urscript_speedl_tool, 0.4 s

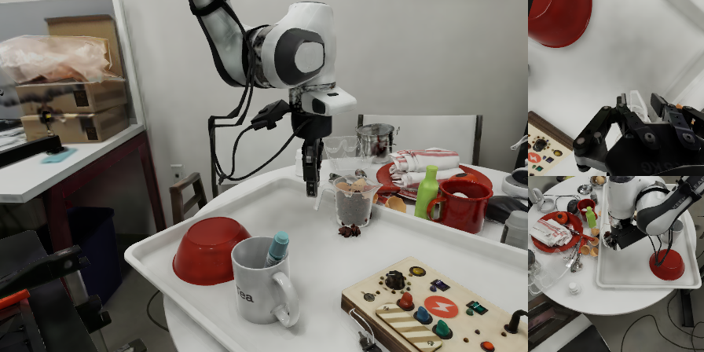R 83 317 673, 0 100 0, 23 0 97, 42. Camera 396, -2 39 92, 100 6 0

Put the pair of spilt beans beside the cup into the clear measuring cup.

speedl(in_tool([-0.001, 0.000, 0.000, 0.00, 0.00, 0.00]), a=5)
rq_move(125)
